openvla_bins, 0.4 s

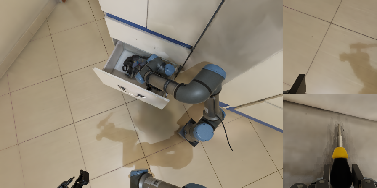R 69 -48 1230, -40 39 83, -90 -35 -27, 29. L -318 400 687, -38 -11 92, 71 -67 21, 88. Camera 1269, 0 -26 -97

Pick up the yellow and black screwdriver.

126 125 133 126 130 148 1 128 128 128 128 128 128 255
